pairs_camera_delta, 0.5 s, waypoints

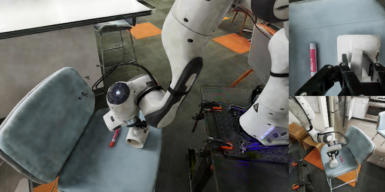R -47 140 805, 8 42 90, 96 22 -18, 34. Camera 759, 3 -73 -68

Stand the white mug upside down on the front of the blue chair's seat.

position x=+10 y=-9 z=-11 rotation rx=-24.2 ry=-4.7 rz=+5.3 grip=-1
